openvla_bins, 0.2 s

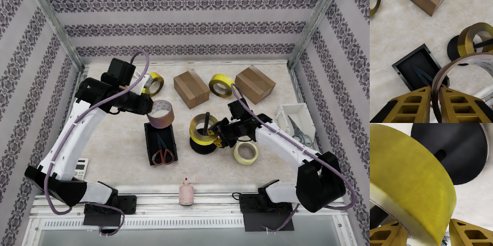R 114 58 927, -58 26 77, 55 83 13, 36. L -128 -58 788, 40 9 91, 88 23 -41, 7. Camera 961, -1 -49 -87

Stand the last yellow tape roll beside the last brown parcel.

128 118 109 127 128 128 0 128 128 128 128 128 128 0
